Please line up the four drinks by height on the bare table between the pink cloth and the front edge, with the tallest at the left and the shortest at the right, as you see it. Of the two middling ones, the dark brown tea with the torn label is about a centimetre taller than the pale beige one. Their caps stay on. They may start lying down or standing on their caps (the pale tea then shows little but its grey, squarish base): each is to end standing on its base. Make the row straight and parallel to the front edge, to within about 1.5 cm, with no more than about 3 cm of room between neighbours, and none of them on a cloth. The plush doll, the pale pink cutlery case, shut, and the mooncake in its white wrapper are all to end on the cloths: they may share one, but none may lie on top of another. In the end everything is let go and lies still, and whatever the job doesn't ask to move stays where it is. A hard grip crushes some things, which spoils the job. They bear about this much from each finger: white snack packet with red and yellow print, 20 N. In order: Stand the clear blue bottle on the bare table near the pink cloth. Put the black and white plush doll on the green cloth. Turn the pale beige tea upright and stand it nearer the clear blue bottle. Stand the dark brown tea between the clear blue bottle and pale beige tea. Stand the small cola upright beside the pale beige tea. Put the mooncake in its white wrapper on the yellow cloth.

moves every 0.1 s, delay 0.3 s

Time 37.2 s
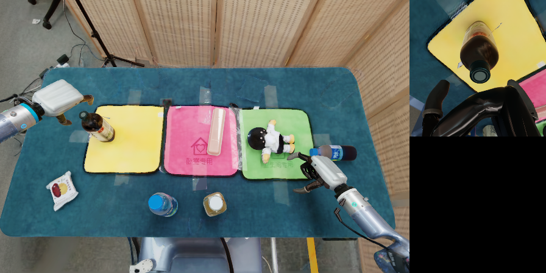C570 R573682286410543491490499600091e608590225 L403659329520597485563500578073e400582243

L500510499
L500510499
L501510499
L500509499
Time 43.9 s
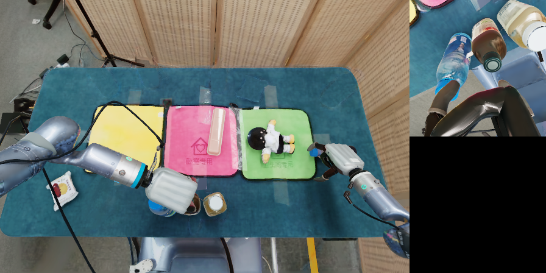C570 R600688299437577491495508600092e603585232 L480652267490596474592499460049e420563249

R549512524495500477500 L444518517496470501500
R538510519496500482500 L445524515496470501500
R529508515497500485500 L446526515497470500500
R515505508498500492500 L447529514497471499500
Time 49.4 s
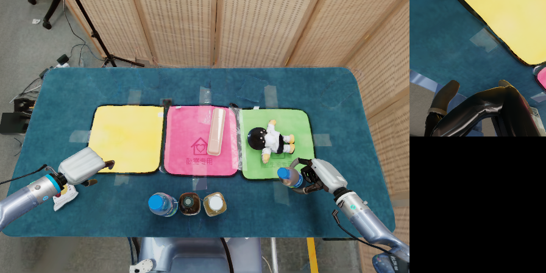C570 R567682281406535495498507600058e609590222 L419682284530591471570500572050e390580232

R443507473503500526490
R450514477502500522490
R456517481502499518490
R471521488502500512490
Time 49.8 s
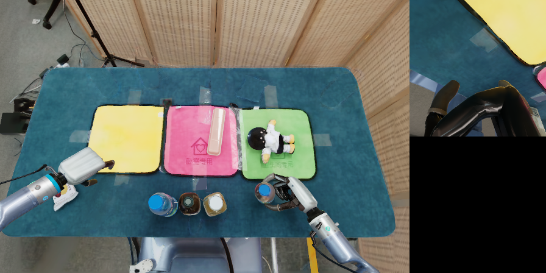C570 R547683270400503496496503600058e608607217 L419682284530591471570500572050e390580232

R481522492502500507490
R492520498502500503490
R496516500
R500511501
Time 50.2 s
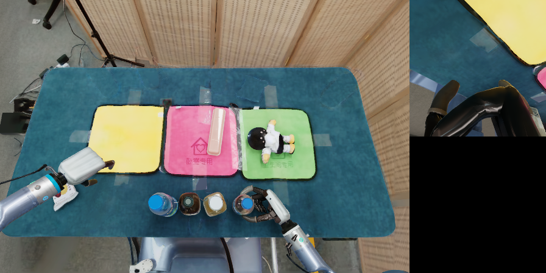C570 R532693263402480496495501600058e598628212 L419682284530591471570500572050e390580232

R501508501
R500504501
R500503500
R501503500
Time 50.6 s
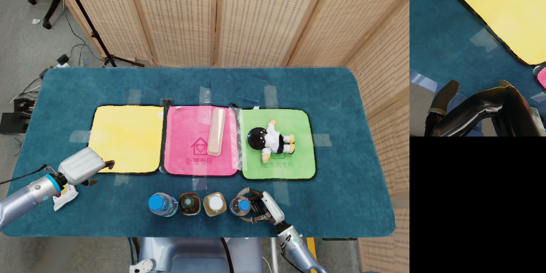C570 R532698263403478495495499600058e592635210 L419682284530591471570500572050e390580232

R501503500
R501503500
R501503500
R501503500
R501503500
R501503500499500499540
R501503500499500499540
R501503500499500499536
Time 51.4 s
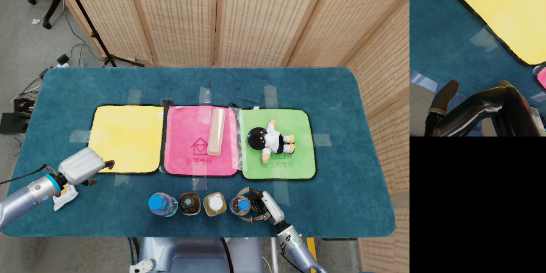C570 R531698263403478495495499600058e591636210 L419682284530591471570500572050e390580232

R501499500501501500513
R500499500501500500507
hold
hold
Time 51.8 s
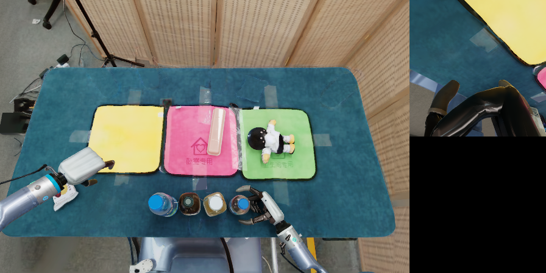C570 R532699263402479495495500600091e591636210 L419682284530591471570500572050e390580232

hold
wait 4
R513497501 L494502499499491499540
R526493501 L489505498499483498540
R538491502 L483507497498476497526
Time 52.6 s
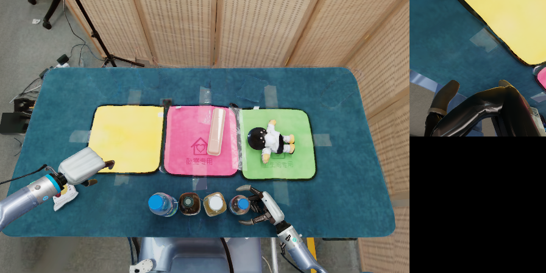C570 R532699263402479495495499600091e591636210 L419682284530591471570500572050e390580231

R540491500500500497500 L482507497498473497509
R539487497501499488500 L481507497498471496505
R537483493501499482500 L482508496498471495500
R529477491500499478500 L483508496498471495500
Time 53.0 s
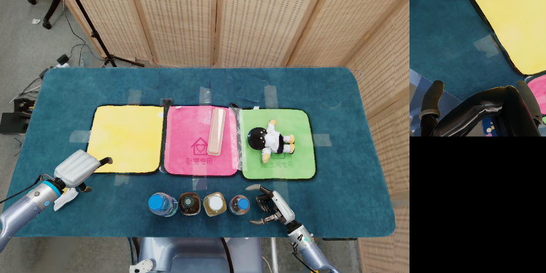C570 R541696263403478495495500600091e595631210 L415684283539590479550499587091e387581228

R522478490500499474500 L484508497499471495500
R514477490500499475500 L483508498500471495500
R512480491501499476500 L482508497500471495500
R507484493500500481500 L482508497501471496500
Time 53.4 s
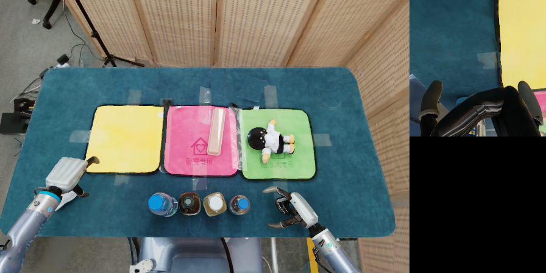C570 R554690260401508492492498600091e607614212 L408687282548587495512499599092e385585223

R505488495500500485500 L483508497501471496500
R502494497500500493500 L483508496502471496500
R501497499 L482507497502472497500
L483508496502472497500
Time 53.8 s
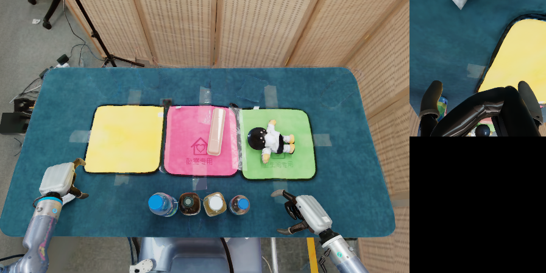C570 R558684257409540491489499599092e613596213 L400690282551584516472499596092e385593223

L483508497502472497500
L483508498503472497500
L483507498503472498500
L483507498503472498500
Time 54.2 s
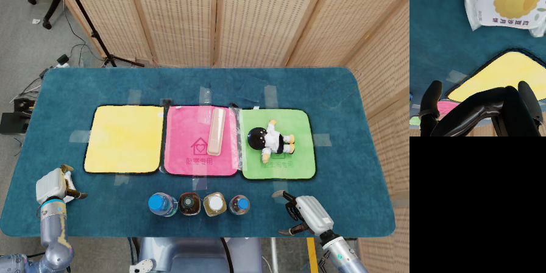C570 R558683256410543490489499599092e613593212 L392694280543581541432499574092e388604225

L484507498504472498500
L483508497504472499500
L484508497503472499500
L484508498504472499500
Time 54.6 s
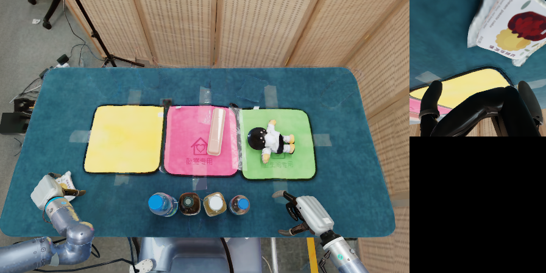C570 R559683256410543491489499599092e613593212 L384697279525578558409498541092e393614228

L484508498504472500500
L485508497504472500500
L485507498504472500500
L487507498503477500500
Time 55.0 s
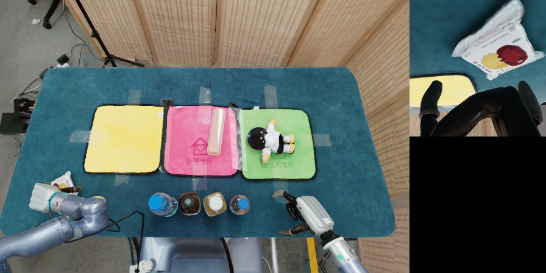C570 R559683256410543491489499599092e613593212 L377700277499574567400497502092e402621232

L490506499503481500500
L496504500501490500500
L501501502
L501500502
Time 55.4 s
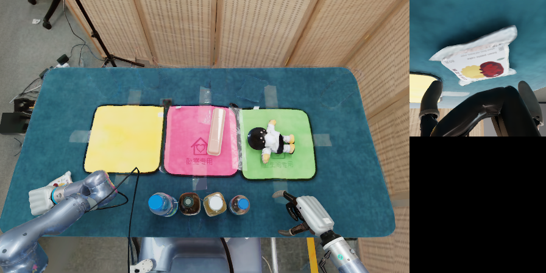C570 R559683256410543491489499599092e613593212 L370703276475571566405497468092e411625237

hold
hold
L500503501
L500505501
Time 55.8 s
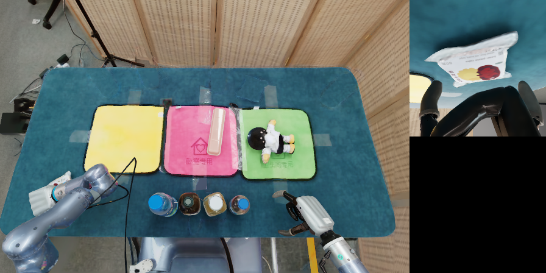C570 R559683256410543491489499599092e613593212 L370703276474571565406497466092e414626238

L501507501
L501506501
L501505501
L500504501
L500504501
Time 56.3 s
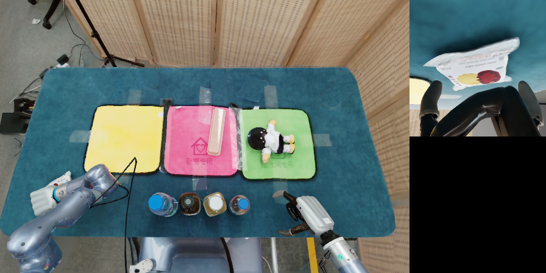C570 R559683256410543491489499599092e613593212 L370705276474571565406497465092e416627239

L500504500
L500503501
L500503501
L501503501
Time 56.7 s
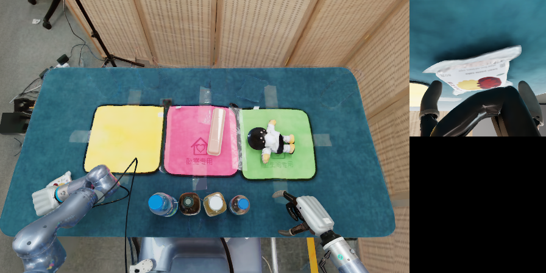C570 R559683256410543491489499599092e613593212 L370707276474571565406497465092e418628239

L501504501
L500504501
L500504501
L500503501
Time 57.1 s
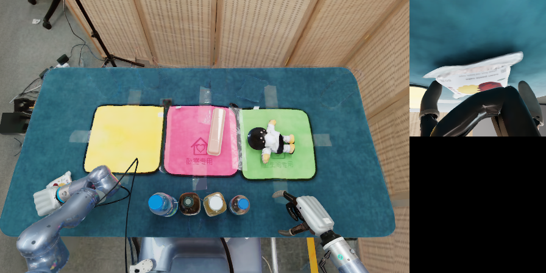C570 R559683256410543491489499599092e613593212 L370708276474571565406497465092e419628239

L501503501
L501503501
L501504501
L500504501
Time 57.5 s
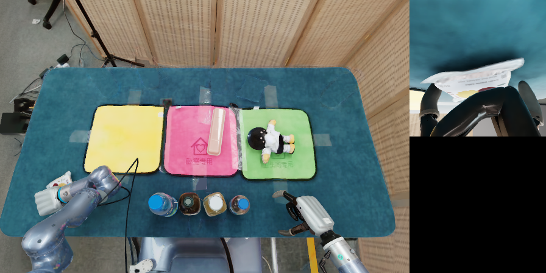C570 R559683256410543491489499599092e613593212 L370710276474571565406497466092e421629239

L500500500
L500500500500500500500
L500499500
hold
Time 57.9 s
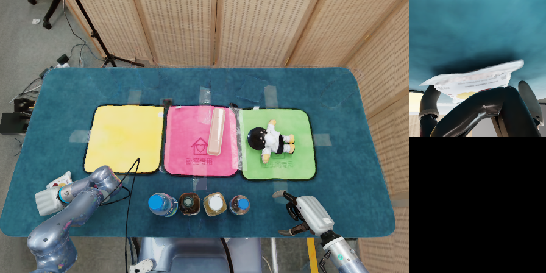C570 R559683256410543491489499599092e613593212 L370710276473571565406496465093e422629239

hold
hold
hold
hold
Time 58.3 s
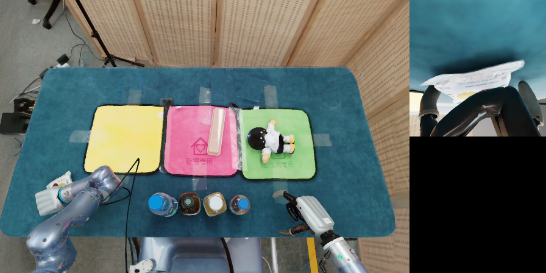C570 R559683256410543491489499599092e613593212 L370710276473571565406496465093e422629239

L500501500
hold
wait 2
L500508500
L500509500
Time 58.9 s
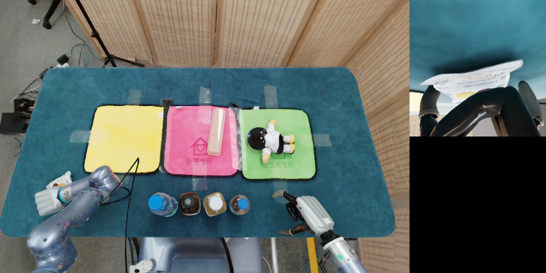C570 R559683256410543491489499599092e613593212 L370710276473571565406496465093e423630239

L501507500
L502504501
L502501501
L502498501
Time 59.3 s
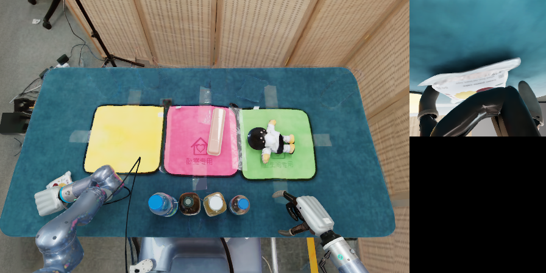C570 R559683256410543491489499599092e613593212 L370710276471571564407493465094e425630240

L501498500
L497500498
L497502498
L499504500
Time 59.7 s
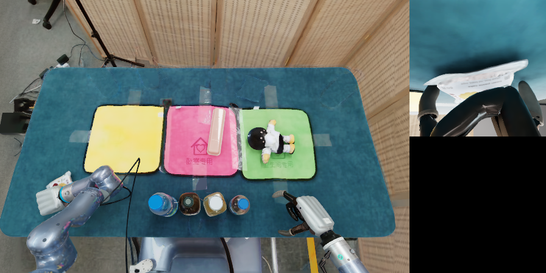C570 R559683256410543491489499599092e613593212 L371710276474571565406497466094e422629239

L500500500
hold
hold
hold
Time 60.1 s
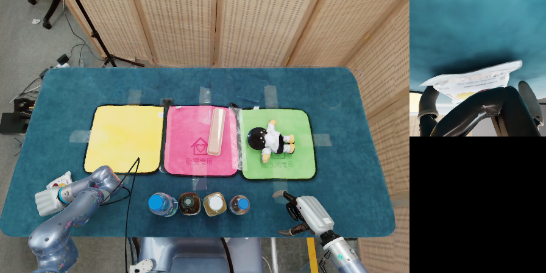C570 R559683256410543491489499599092e613593212 L370710276473571564406496465094e423630239

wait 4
L500498500501499498500
L501496500501499495500
L500496500501500496500
L498498499
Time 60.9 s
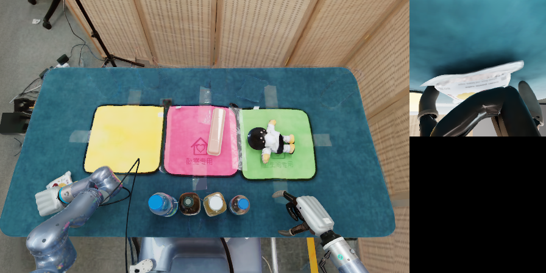C570 R559683256410543491489499599092e613593212 L371710276474571565406498465094e421629239

hold
hold
hold
hold
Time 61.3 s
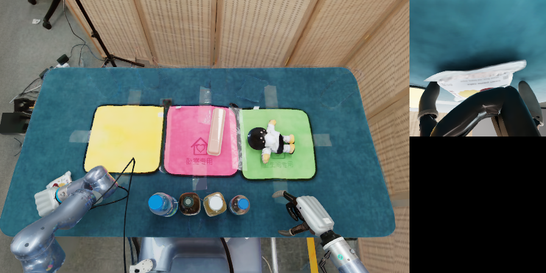C570 R559683256410543491489499599092e613593212 L371710276477572566406501465094e416628238

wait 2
L500501500
hold
L501502501
L502502501
L501502500
hold
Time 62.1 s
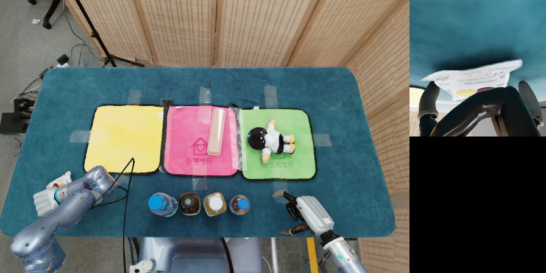C570 R559683256410543491489499599092e613593212 L370709276476572566406501465094e416628238

hold
L501502500
L500502500
L500502500
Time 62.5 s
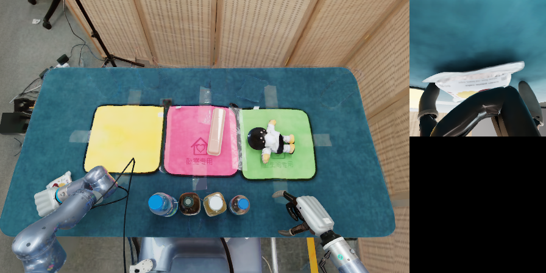C570 R559683256410543491489499599092e613593212 L370710276476572566406501465094e417628238

L500500500
hold
hold
hold
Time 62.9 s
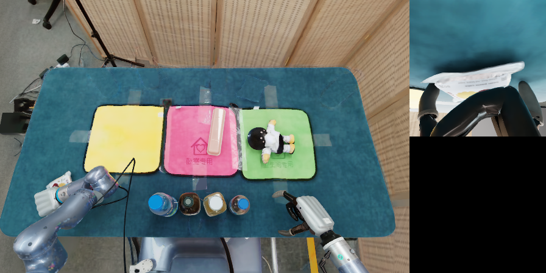C570 R559683256410543491489499599092e613593212 L370710276476571566406501465094e417628238

hold
L499501499499500502500
L499501499499500503500
L502501501500500502494
L500500502500500501494
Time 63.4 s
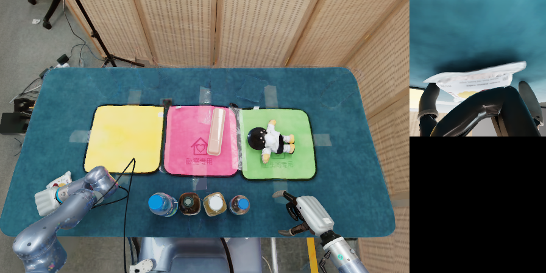C570 R559683256410543491489499599092e613593212 L370710275475572565406500465094e418628238

L500500501500500501488
L500500500500500500488
L501500500500500500488
L501501500500500500488
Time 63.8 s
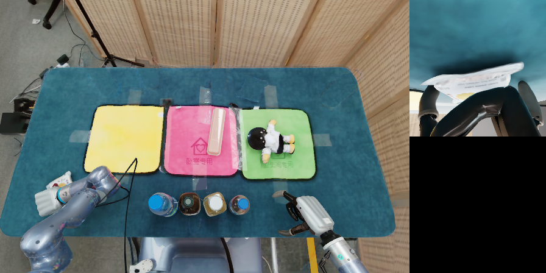C570 R559683256410543491489499599092e613593212 L370710276474571565406498465090e420629239

L501501500500500500488
L501501500500500500488
L501501500500500500494
L501501500500500500494
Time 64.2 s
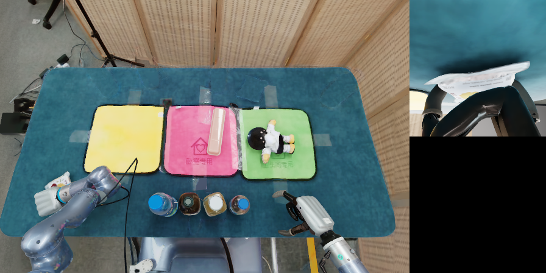C570 R559683256410543491489499599092e613593212 L370710276474571565406498465078e420629239

L501501500500500499494
L501501500500500499504
hold
hold
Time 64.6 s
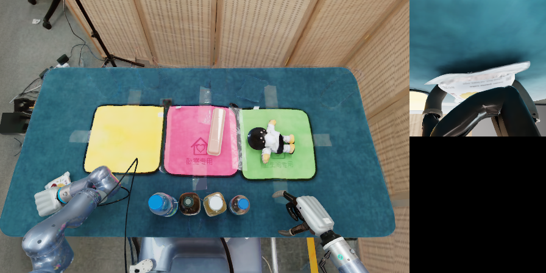C570 R559683256410543491489499599092e613593212 L370710276474571565406497465078e420629239

L501491501
L500481501
L498468502500501502500
L496460503500502504500
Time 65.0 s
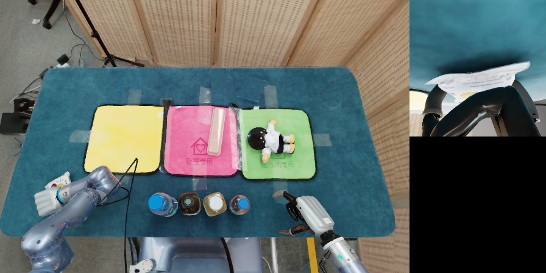C570 R559682256410543491489499599092e613593212 L371710276475572565406499466078e418628238

L506462513501508503500
L512466521501513503500
L522476532500519503500
L528484539500523503500
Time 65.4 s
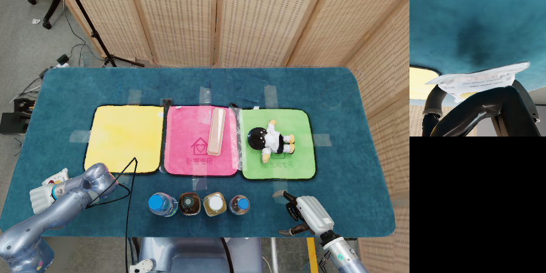C570 R559682256410543491489499599092e613593212 L374697279479571567404499471078e411623238

L535491546501526501500
L536494547501527501500
L537497548501528501500
L538499548501528501500
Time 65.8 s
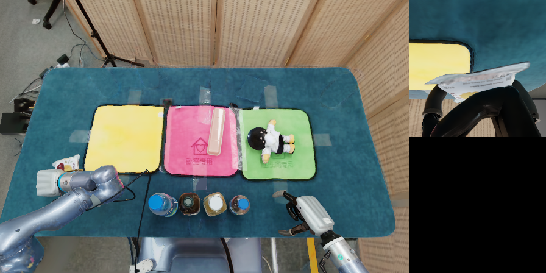C570 R559682256410543491489499599092e613593212 L387692294500572570400498503078e410619241

L533502544501524502500
L529504540502522502500
L521512529501516501500
L515518521501512501500
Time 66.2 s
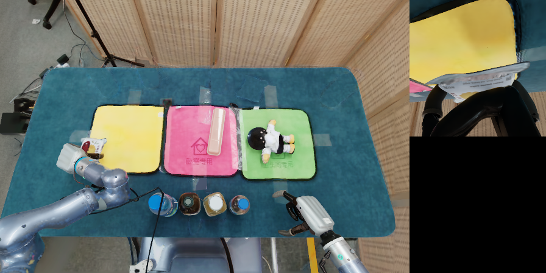C570 R559682256410543491489499599092e613593212 L403693312527571565408498540078e413618243

L507522512500507501500
L503524508500504501500
L499518504
L499513502
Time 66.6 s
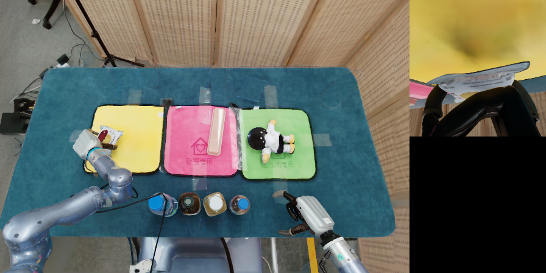C570 R559682256410543491489499599092e613593212 L411700321539571559417499556078e418621244

L497508502
L497507502
L497502502
L497499502
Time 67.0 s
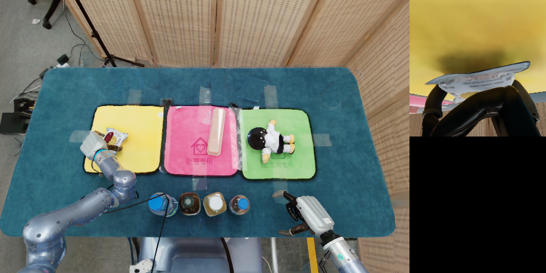C570 R559682256410543491489499599092e613593212 L411708322539571558418499557078e422625243

L497497502
L497497502
L497497502
L497497502
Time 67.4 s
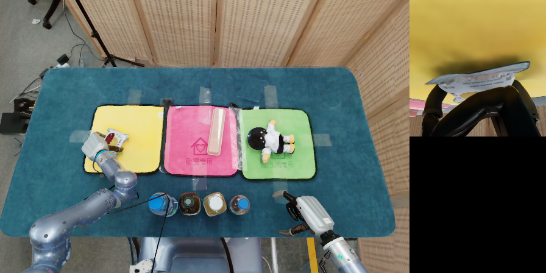C570 R559682256410543491489499599092e613593212 L411709322539571558418499557078e424626243

L497497502
L497498501
L498499501
L498499500
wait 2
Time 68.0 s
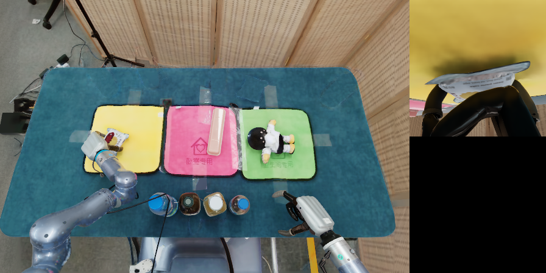C570 R559682256410543491489499599092e613593212 L411709322539571559418498557078e424626243

hold
hold
L499500500500500500526
L500500500500500500526
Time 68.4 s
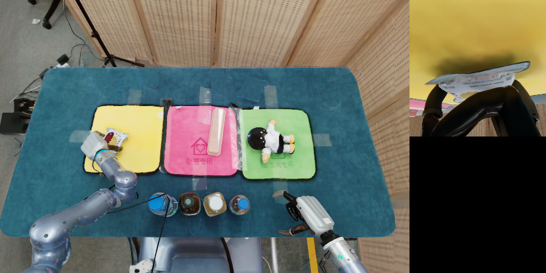C570 R559682256410543491489499599093e613593212 L411708322539571559418497557078e424626243

L500500500500500500513
hold
hold
hold
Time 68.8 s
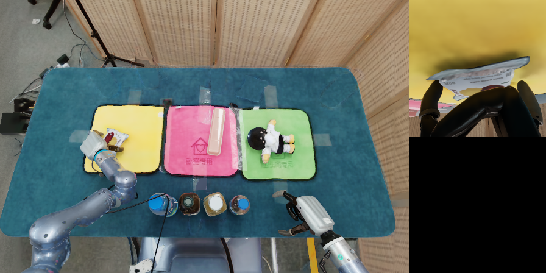C570 R559682256410543491489499599093e613593212 L410708322538571559418497557092e423625243

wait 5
L499490499
L498480497
L495472497
L495471496
L496474497
L496478498
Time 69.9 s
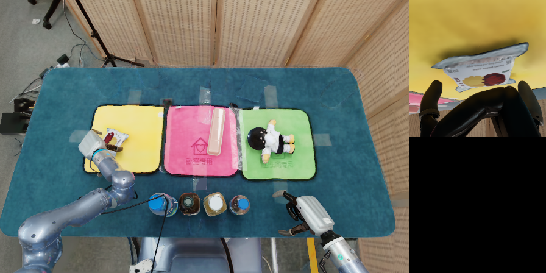C570 R559682256410543491489499599093e613593212 L410703321539571559418498557092e419623243

L498488499
L499496500
hold
hold
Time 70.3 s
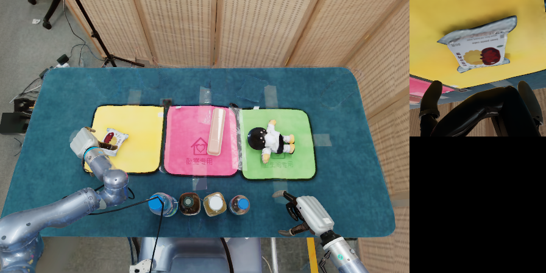C570 R559682256410543491489499599093e613593212 L409694320538571559418497557092e413618243

hold
hold
hold
hold
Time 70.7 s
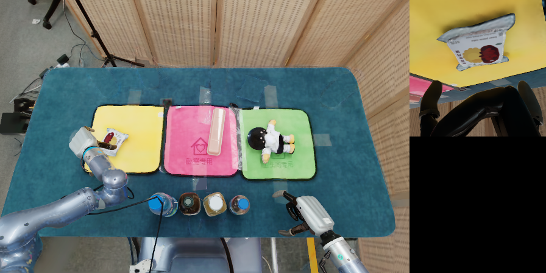C570 R559682256410543491489499599093e613593212 L409694320538571559418497557092e412617243

hold
hold
hold
hold
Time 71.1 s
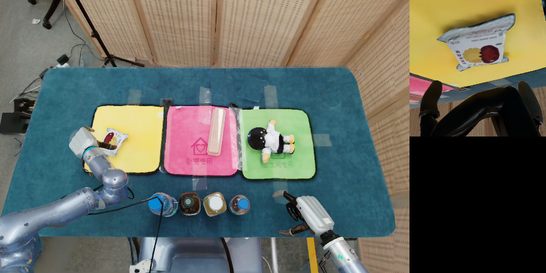C570 R559682256410543491489499599093e613593212 L409694320538571559418497557092e412617243

hold
hold
hold
